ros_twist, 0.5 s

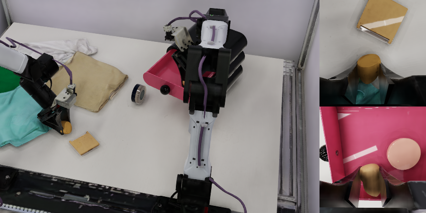R 370 -220 158, 19 55 -81, 92 -38 -5, 32. L 223 135 21, -16 -68 -72, -98 21 2, 31. Camera -659 -363 1048, 70 15 -70, 21 -98 0

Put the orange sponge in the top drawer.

right_twist: {linear: {x: -0.001, y: 0.000, z: 0.024}, angular: {x: -0.01, y: 0.01, z: 0.00}}
right_gripper: {position: 0.047}
left_twist: {linear: {x: 0.005, y: -0.008, z: 0.077}, angular: {x: -0.01, y: 0.01, z: 0.05}}
left_gripper: {position: 0.020}
